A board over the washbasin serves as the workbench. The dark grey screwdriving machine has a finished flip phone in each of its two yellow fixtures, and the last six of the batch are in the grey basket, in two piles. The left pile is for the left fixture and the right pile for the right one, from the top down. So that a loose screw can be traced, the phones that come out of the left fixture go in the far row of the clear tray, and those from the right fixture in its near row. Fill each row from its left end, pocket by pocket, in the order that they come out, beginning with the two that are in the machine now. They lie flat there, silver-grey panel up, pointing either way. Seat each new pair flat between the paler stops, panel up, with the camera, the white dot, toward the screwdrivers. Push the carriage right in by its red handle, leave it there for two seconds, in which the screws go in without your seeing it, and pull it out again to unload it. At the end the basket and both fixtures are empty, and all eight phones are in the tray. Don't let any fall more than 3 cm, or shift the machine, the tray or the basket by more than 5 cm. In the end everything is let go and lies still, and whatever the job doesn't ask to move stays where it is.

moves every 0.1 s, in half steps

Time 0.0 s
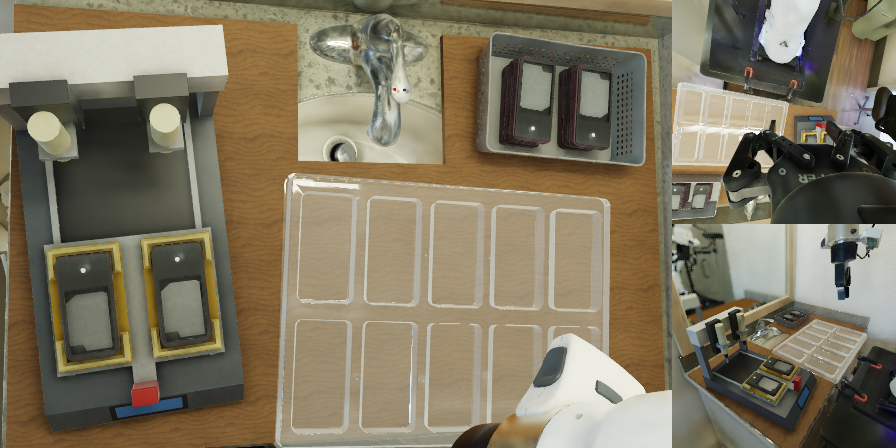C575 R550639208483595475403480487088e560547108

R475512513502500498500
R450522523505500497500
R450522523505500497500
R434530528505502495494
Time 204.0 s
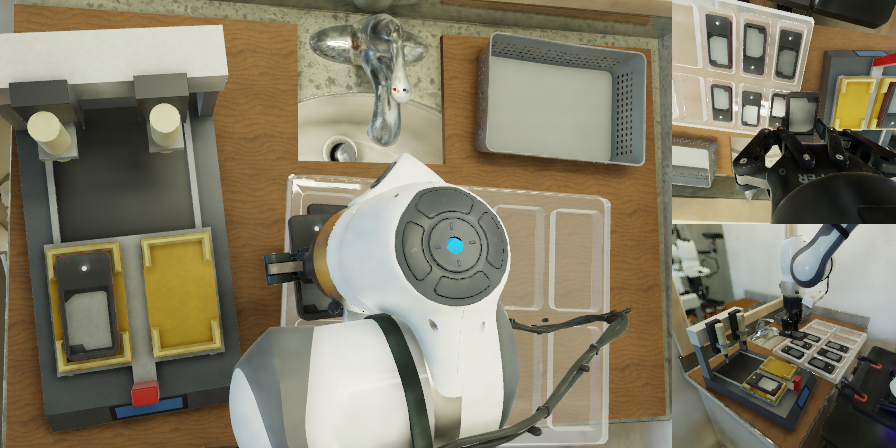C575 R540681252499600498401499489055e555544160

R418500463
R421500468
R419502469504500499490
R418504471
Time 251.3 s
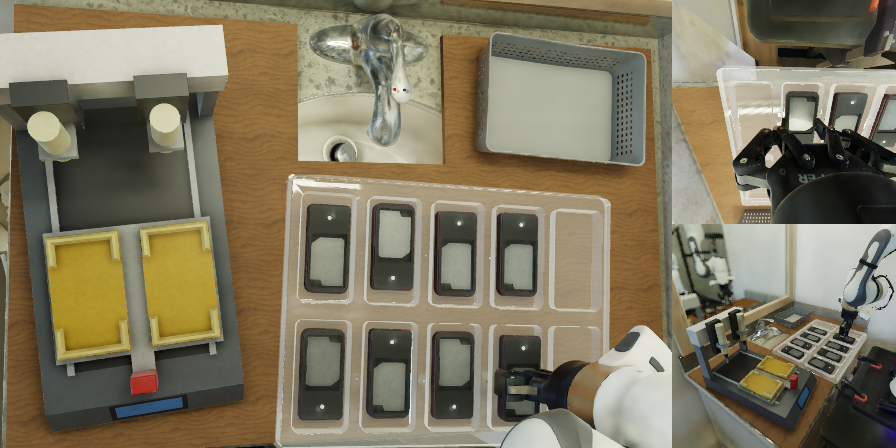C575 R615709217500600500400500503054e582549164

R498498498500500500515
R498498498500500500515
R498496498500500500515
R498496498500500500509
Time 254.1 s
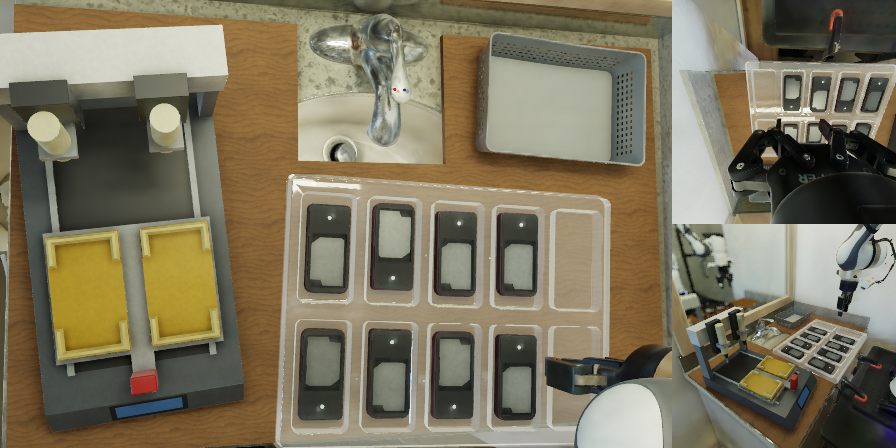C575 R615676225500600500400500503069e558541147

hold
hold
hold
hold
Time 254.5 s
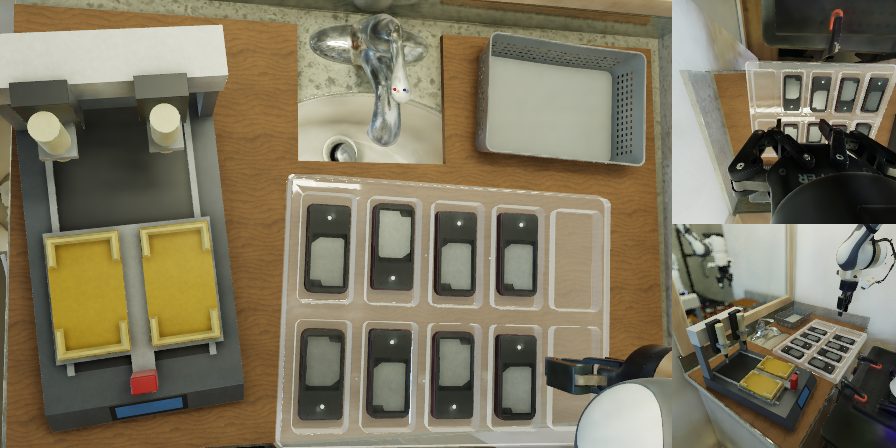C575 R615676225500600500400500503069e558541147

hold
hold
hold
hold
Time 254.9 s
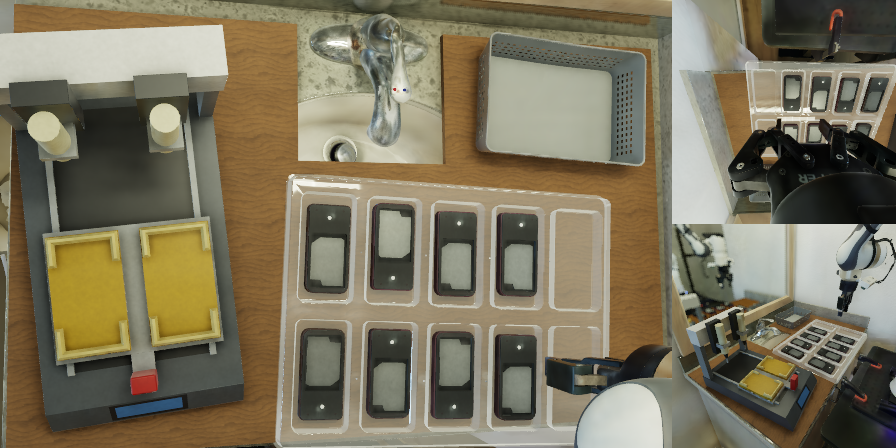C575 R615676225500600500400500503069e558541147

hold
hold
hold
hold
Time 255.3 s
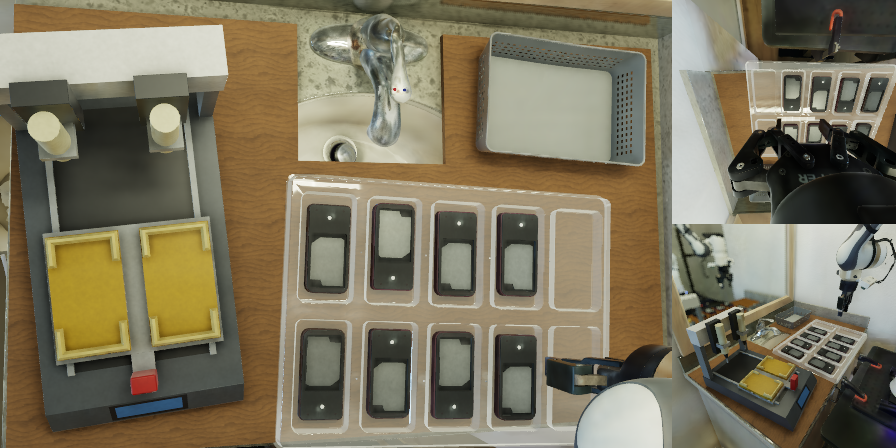C575 R615676225500600500400500503069e558541147

done
